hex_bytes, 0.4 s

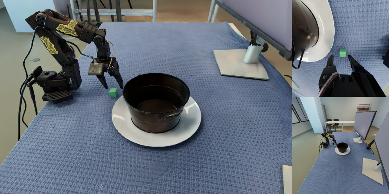R -114 351 495, 4 100 -3, -99 4 13, 41. Camera 388, -1 63 78, 100 2 0

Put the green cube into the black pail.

8037C68C97C780A809FFF
